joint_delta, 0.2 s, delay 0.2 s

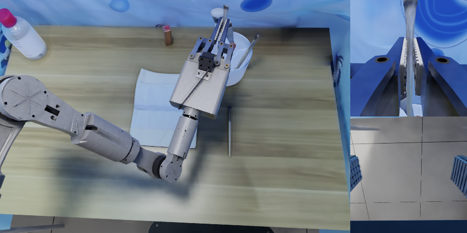R joints -62 50 99 -114 75 129 -43, 394 -415 131, -1 2 -100, 100 -3 -1, 81. L joints -5 83 35 -97 10 94 -147, 622 38 253, 95 -29 11, -30 -95 6, 6. Camera 235 92 768, 33 7 -94, 6 -100 -5

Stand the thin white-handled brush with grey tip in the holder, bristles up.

L516503504514513499497494
